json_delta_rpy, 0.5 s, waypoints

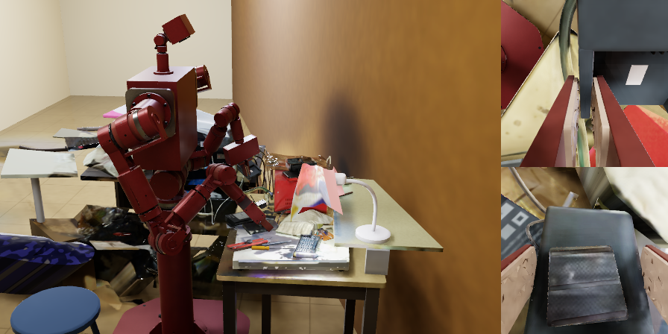R 357 -84 60, 57 29 -77, 46 -89 0, 61. L 251 286 110, 18 16 -97, 76 60 24, 6. Camera 476 -1777 890, -9 93 -34, 99 10 0

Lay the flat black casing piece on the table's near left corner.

{"right": {"position": {"x": 0.0, "y": 0.0, "z": 10.0}, "rotation": {"roll": 0.0, "pitch": 0.1, "yaw": 0.0}, "grip": 0.28}, "left": {"position": {"x": -0.9, "y": -0.8, "z": 0.9}, "rotation": {"roll": -0.2, "pitch": 0.2, "yaw": -0.7}, "grip": 0.00}}
